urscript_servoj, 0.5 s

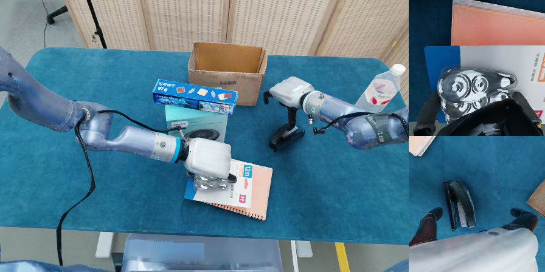R joints 62 -67 1 -86 -49 33 -21, 496 -192 92, 0 1 -100, 86 51 1, 97, tips 10 72 135, 4 155 141, -8 83 87, -26 81 81, -40 82 67. L joints -75 -80 2 -86 117 44 5, 296 -5 74, -16 1 -99, -9 -100 0, 82, tips 19 82 125, 32 152 135, 33 87 88, 41 86 64, 54 83 51. Camera 0 0 697, 56 2 -83, 6 -100 1
servoj([1.0882, -1.1730, 0.0207, -1.5072, -0.8582, 0.5758, -0.3752]) # right
rq_move(19) # right
set_thumb([0.010, 0.072, 0.135]) # right
set_index([0.004, 0.155, 0.141]) # right
set_middle([-0.008, 0.083, 0.087]) # right
set_ring([-0.026, 0.081, 0.081]) # right
set_little([-0.040, 0.082, 0.067]) # right
servoj([-1.3051, -1.3952, 0.0402, -1.4935, 2.0429, 0.7609, 0.0845]) # left
rq_move(51) # left
set_thumb([0.019, 0.082, 0.125]) # left
set_index([0.032, 0.152, 0.135]) # left
set_middle([0.033, 0.087, 0.088]) # left
set_ring([0.041, 0.086, 0.064]) # left
set_little([0.054, 0.083, 0.051]) # left

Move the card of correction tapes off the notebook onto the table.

servoj([1.2731, -1.0632, -0.0361, -1.8047, -0.4441, 0.7691, -0.5729]) # right
rq_move(7) # right
set_thumb([0.010, 0.073, 0.135]) # right
set_index([0.004, 0.154, 0.141]) # right
servoj([-1.0805, -1.2722, 0.0085, -1.7440, 1.9396, 0.6771, 0.3457]) # left
rq_move(160) # left
set_thumb([0.019, 0.082, 0.126]) # left
set_index([0.032, 0.151, 0.135]) # left
